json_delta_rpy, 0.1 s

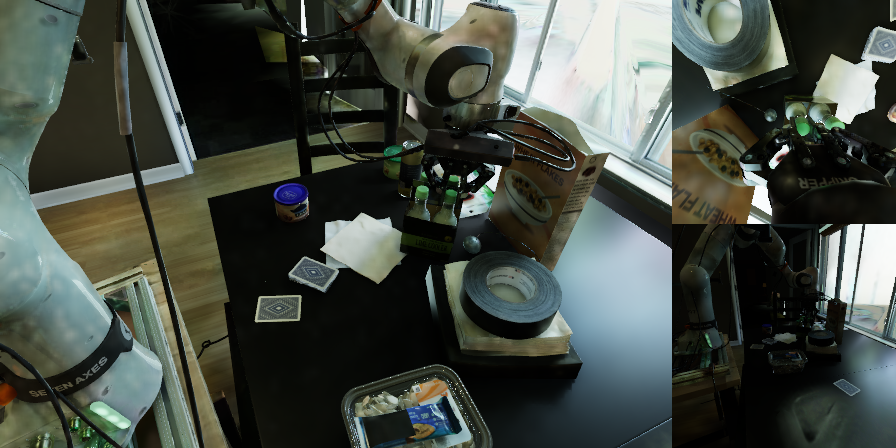R 660 24 155, -2 0 -100, -65 76 1, 26. Camera 158 -398 628, 37 66 -65, 86 -51 -3

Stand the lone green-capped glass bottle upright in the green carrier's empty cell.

{"arm": {"position": {"x": 0.3, "y": 0.2, "z": 0.5}, "grip": 0.00}}
